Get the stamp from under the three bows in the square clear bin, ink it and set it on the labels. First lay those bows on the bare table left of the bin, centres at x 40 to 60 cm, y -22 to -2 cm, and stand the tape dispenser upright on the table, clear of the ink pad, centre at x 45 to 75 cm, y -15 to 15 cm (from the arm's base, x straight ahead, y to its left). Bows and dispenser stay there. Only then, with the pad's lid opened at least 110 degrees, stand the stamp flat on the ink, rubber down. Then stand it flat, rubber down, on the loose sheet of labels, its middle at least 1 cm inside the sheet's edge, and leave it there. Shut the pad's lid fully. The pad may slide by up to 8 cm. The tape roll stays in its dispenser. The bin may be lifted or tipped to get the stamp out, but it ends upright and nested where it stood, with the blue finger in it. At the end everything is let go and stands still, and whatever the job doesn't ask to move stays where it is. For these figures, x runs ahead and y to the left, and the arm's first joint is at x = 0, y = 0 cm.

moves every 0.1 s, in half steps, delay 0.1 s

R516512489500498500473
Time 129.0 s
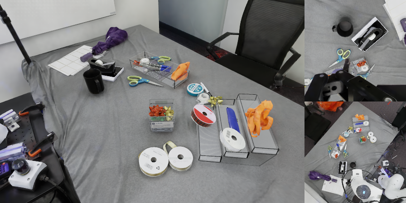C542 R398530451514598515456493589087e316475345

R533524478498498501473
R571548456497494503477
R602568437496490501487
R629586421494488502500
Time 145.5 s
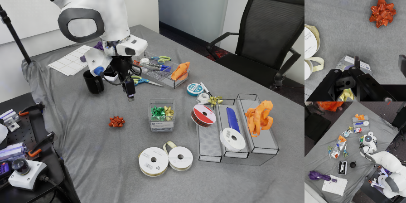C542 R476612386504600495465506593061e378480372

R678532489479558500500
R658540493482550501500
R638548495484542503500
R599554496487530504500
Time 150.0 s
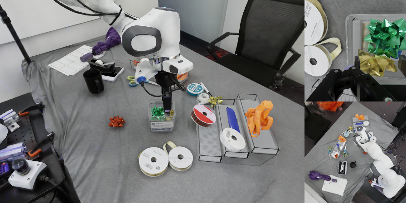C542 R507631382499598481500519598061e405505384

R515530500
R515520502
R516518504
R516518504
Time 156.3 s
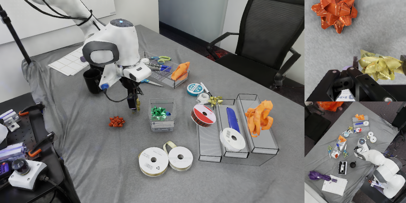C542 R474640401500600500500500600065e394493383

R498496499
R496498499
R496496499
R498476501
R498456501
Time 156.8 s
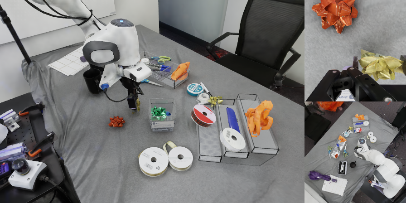C542 R474640401500600500500500600065e393493383

R498418501500506500500
R497388497498512499500
R504374486496532499500
R510374478492550500500
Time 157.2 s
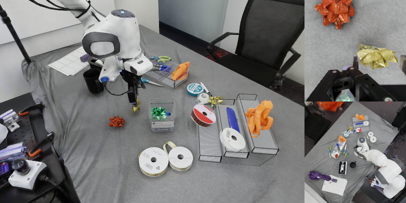C542 R476631402499600501503499600065e390489381

R537406462490564501500
R563438446488574501500
R591474427486580502500
R613498417484584503500
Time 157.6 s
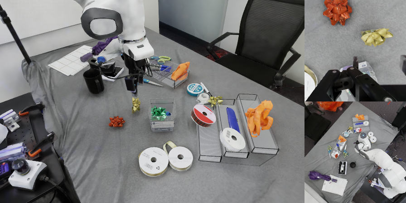C542 R481616397498600500533501594065e386486378

R613522425486576502500
R609540437488566503500
R582550459490546503500
R558552477492530500500
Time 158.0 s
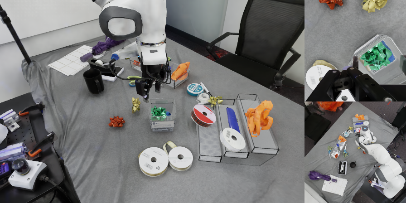C542 R495616386495600497563505577065e394492379

R537538491494518500500
R520522498494512500500
R515508500496508499500
R510500499496508499500
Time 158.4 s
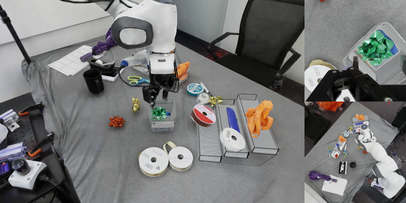C542 R500622384494600496569507572065e399498381

R508498498496508499500
R508500498496506499500
R505502496496504499500
R503502497
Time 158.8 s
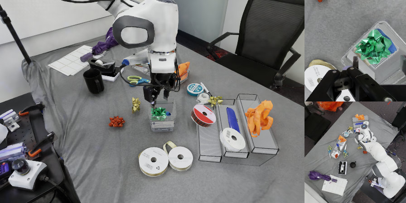C542 R501621384494600496570507571065e400498381

hold
hold
hold
hold
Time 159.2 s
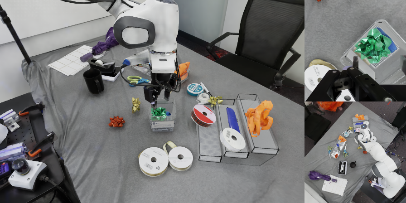C542 R501622384494600495571508570065e400499382

hold
R499500496
hold
hold
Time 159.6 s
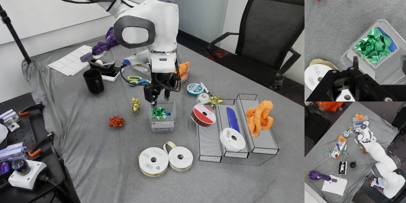C542 R501622384494600494571508570065e400499382

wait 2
R502510501499500502500
R505522503497500505500
R505532503
R507542502
R504546501
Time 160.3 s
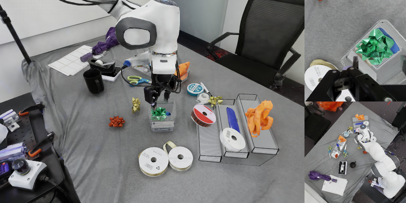C542 R501624383492599493570511570065e401500383

R506546500
R507542502
R509542504
R508538506503500495500
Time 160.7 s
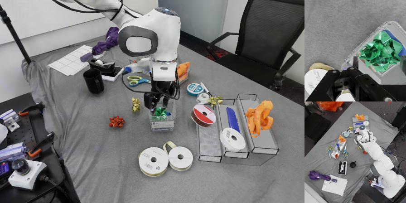C542 R499630382490599491570514570065e403504384

R506536507505500494500
R507526508505500494500
R507518508505500496500
R507512508507502496500
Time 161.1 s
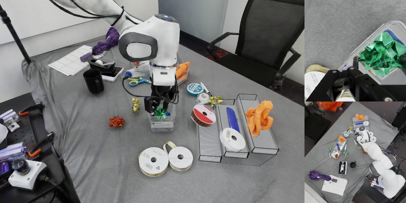C542 R499634382491599490570514570065e404506385

R507508508507502496500
R507506508507502496500
R507506508507502496500
R506506507505502496500
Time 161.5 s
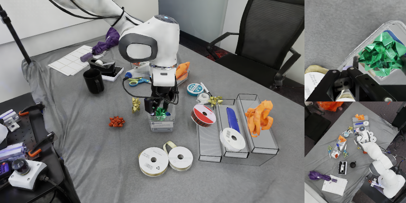C542 R500635382491599490570513570065e404506385

R504504505
R499504504
R497502503
R497502503
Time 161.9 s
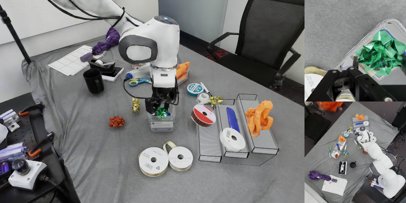C542 R501635383492599492571511570065e405506384

R496502501
R496500501
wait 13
R497500497500498500460
R497500497500500500460
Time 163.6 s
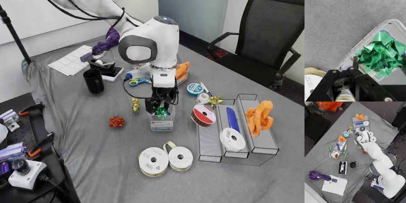C542 R501635383493599492570511570063e405506384

R497502497500500500460
R494506495501500502460
R497506497500500500460
R497504497500500500460
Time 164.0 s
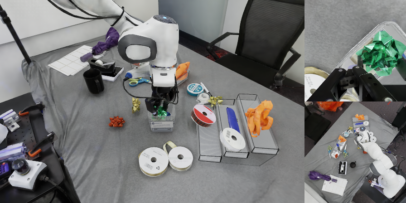C542 R500635383493599492570510571053e404505384

R497504497
R499504496
R499506496
R499506496
R499504496
R499504496
R499504496
R501504498
R501504498
R501504498
R501504498
R501504498
R499492498
R499478498
R499456498
R502434499
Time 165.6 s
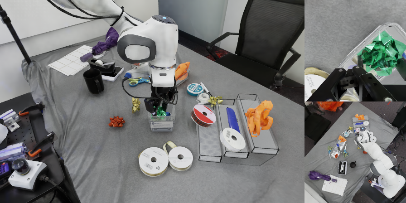C542 R500635383493599493570510571053e404505384

R504410499
R503394497
R489396505
R473404516
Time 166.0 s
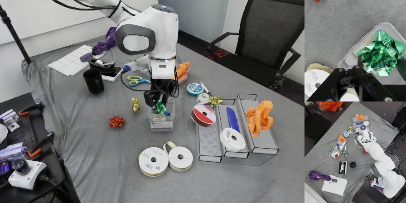C542 R500626384493600494570509571053e401500383

R436436546499502498490
R404460570501502496490
R376480590502504493490
R363488603503504489490
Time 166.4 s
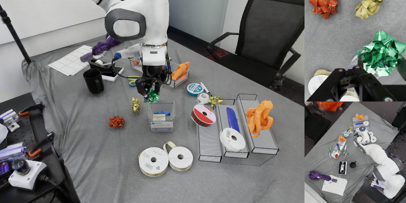C542 R491619392493600496569508572053e393493383

R358490606505506488490
R356488607505506488490
R380508589505506488490
R402530572505506488490
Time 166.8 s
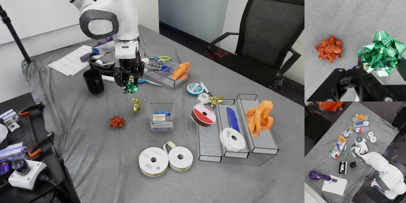C542 R469622409495600498569505572053e382485385

R442568544504506491490
R473598522502506493490
R500608513502508493490
R517610509500506494490
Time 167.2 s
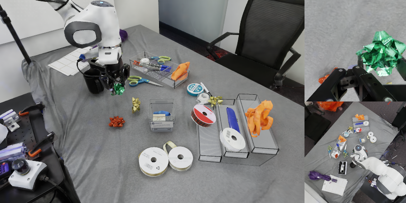C542 R455632416498600499569502572053e380485387

R528590509501504496490
R532568509
R537536514
R541512517
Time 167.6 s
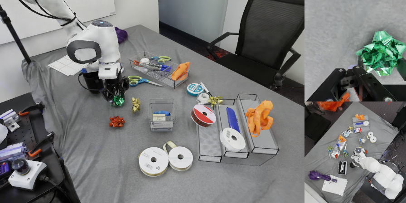C542 R453646415498600498570503571053e386491393

R541498517505502496490
R539494518505502496490
R536496515
R534496515
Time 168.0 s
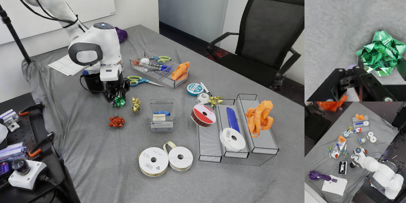C542 R454647416499600498570502571053e387493393

R529498512
R519502507
R507504504
hold
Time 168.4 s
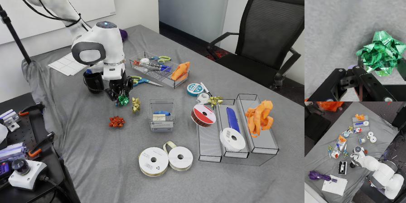C542 R458647417500600500571500571053e388494393

hold
hold
R498496499
R498496499
R498496499
R498496499
R498496499
R498496499
R498496499
R498496499
R498496499
R498496499
R498496499
R498496499
R498496499
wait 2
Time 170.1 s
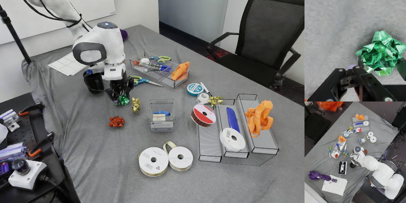C542 R458647418500600500571500571053e389494393

hold
hold
hold
R498502499498500501520
R498500499499500498520
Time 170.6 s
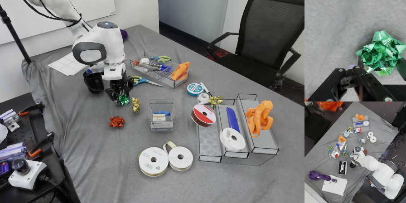C542 R458647418500600500571500571053e389494393

R500500500499500498520
R500500500499500498513
hold
hold
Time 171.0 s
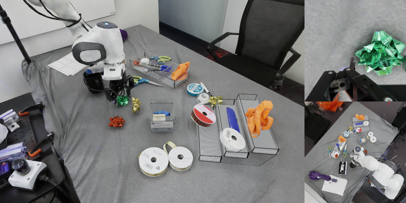C542 R458647417500600500571500571073e388494393

hold
hold
hold
hold
hold
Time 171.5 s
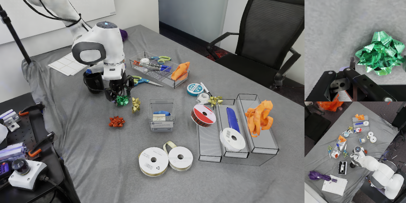C542 R458647418500600500570500571073e388494393

hold
R501478502
R501454502
R500414500500498500500
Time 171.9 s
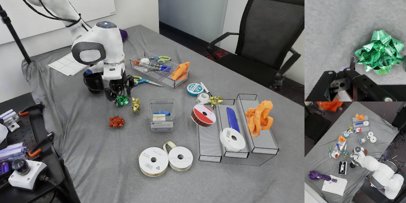C542 R458646418501600500570499571073e387493393

R494380500499494502500
R486356502499488504500
R481342506499482504500
R463370532499480504515
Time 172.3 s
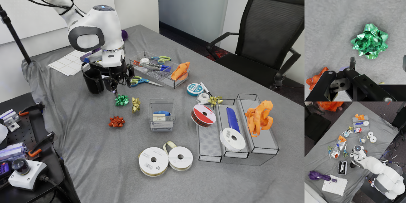C542 R460631419502600500567498574073e380486388

R447400555499478504515
R429446592497478505511
R420480617497478505500
R415500635495478504500
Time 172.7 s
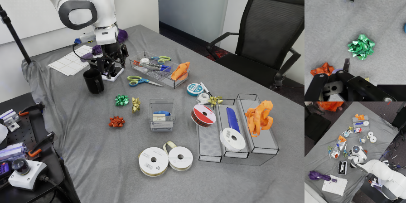C542 R454615428502600502558497581088e371479382

R416508639495478504500
R425508641495478504500
R433508642495480504500
R438510645494480502500
